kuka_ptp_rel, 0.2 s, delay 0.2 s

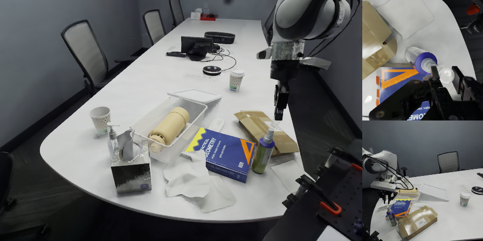R joints -26 5 18 -147 7 135 -46, 372 -23 242, -27 16 -95, -49 83 28, 24. Camera 142 573 606, 63 -53 -57, -63 -77 2

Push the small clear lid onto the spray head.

PTP_REL {A1 -0.08, A2 -1.05, A3 0.14, A4 -0.86, A5 0.38, A6 0.00, A7 -0.41}
GRIP(0.0)
